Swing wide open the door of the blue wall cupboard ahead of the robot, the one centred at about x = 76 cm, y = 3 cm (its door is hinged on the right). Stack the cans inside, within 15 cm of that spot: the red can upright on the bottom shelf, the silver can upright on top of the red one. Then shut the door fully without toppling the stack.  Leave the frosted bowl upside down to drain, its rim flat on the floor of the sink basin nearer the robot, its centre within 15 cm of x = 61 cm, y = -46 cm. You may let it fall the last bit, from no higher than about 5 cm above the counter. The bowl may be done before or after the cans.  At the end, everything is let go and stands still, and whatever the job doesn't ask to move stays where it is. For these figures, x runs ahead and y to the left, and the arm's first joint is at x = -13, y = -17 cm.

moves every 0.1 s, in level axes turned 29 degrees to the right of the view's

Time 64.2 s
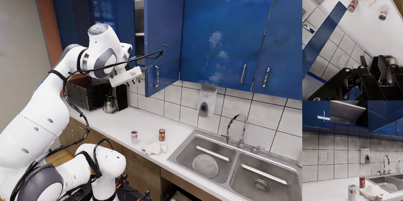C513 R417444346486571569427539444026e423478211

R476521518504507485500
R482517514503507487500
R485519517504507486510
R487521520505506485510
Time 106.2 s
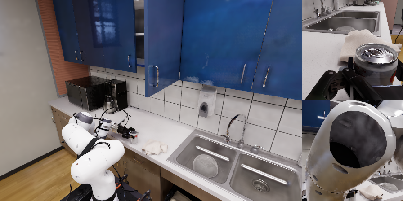C513 R372584419598515511512499401060e339517312

R500499499500500501460
R499500499500500500460
R500500500500500499460
R499499500500500499460
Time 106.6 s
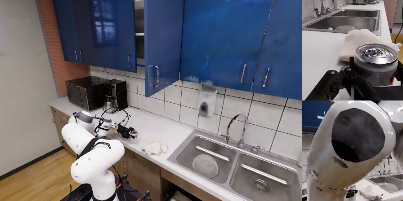C513 R372584419598516511512499401058e339516312

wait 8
R498477500
R495454500
R495432499500499499490
R497419497498498500490
R505415494497497501490
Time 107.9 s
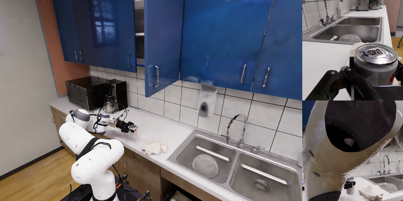C513 R369567421598513515514502401058e338510307

R512416491496495502490
R518420491496493502490e503442458
R521425493495491503490e506443455
R523427493495490503490
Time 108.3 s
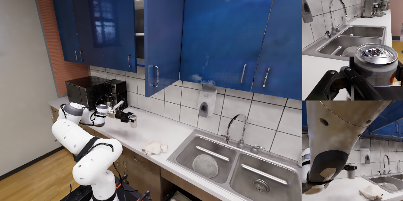C513 R372542420597512520520503402058e339496298

R523429494495489502490
R523430495495489502490
R522431497495488503490
R521431499495488503490
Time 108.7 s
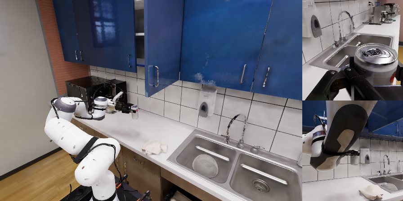C513 R377519419595511529529502404058e342483287

R520431501495488503490
R519432504495489503490
R517432506495489503490
R516432510495489503490
